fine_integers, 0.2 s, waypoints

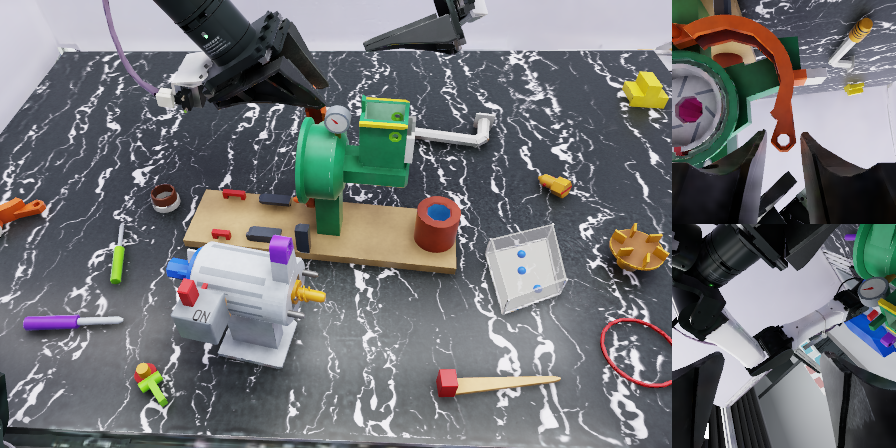R 360 -4 278, -3 90 -43, -60 -36 -72, 83. L 396 58 152, 4 -55 -83, 99 -6 9, 29. Camera -104 -8 483, 67 5 -74, 6 -100 -2
35954,-350,27792,-19442,6231,4384,8337,39587,5848,15246,19482,17816,-4958,2946

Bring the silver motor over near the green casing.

35954,-350,27792,-19439,6208,4364,8306,39710,6413,14961,19690,17983,-5078,2964
